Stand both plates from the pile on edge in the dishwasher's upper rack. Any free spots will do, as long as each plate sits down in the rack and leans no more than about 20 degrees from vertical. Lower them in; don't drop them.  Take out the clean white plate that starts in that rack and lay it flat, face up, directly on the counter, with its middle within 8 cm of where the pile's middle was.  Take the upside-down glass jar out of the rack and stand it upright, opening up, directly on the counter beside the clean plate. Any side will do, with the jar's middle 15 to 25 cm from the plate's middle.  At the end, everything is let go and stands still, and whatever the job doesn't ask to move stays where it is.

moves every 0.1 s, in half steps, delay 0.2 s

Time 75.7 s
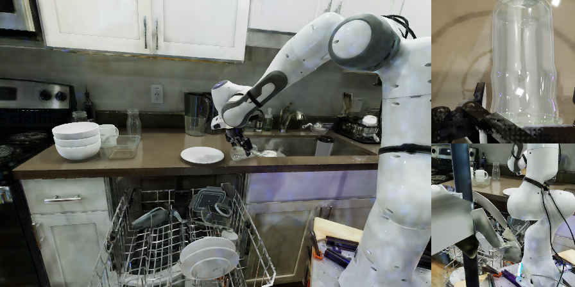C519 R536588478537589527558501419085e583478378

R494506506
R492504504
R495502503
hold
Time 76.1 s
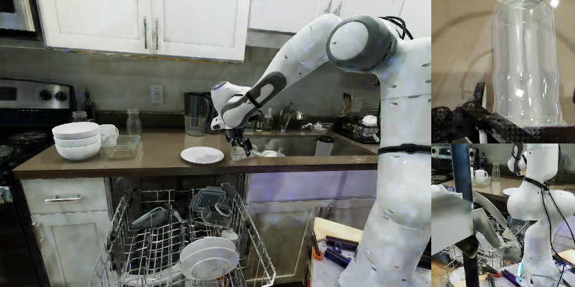C519 R536589479538589527557500418085e582479379

hold
hold
hold
R501498496
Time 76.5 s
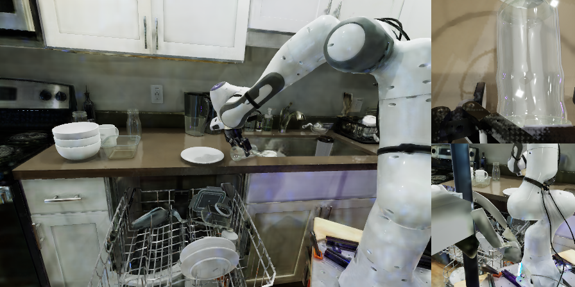C519 R535589479538588527557500418085e582479380

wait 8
R503498499500500500460
R503500499500500500460
R501500498500500500460
R501502498500500500460
R501502498500500500460
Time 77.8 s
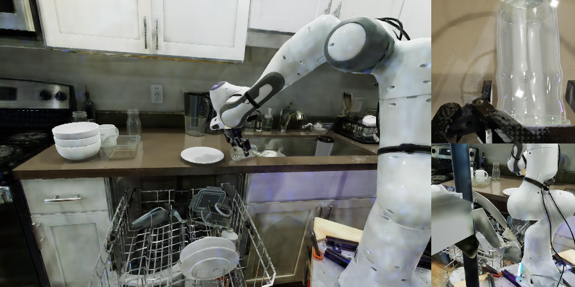C519 R535588479538588527557500418069e582479379

R503502499500500500460
R503502499500500500460
hold
hold
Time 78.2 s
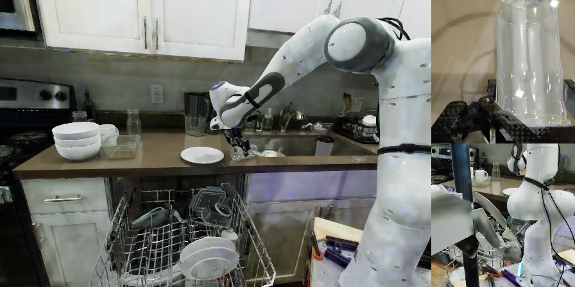C519 R535588479538588527557500418065e582479379

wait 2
R501470498495502509490
R498440499489504520490
R496428501483506532490
R495424503480506542490
R492430506478504548490
R489440507478504550490
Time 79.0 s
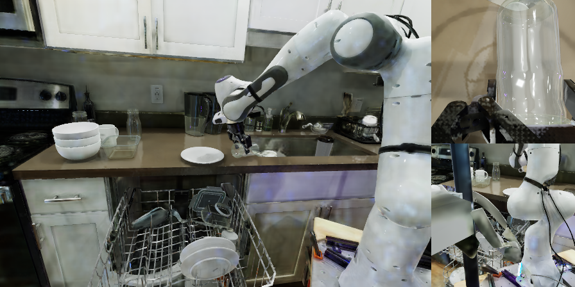C519 R536583478531593521554501416065e585477378

R484450510479504552490
R479452512481504553490
R478454516483504553490
R477454518483504553490
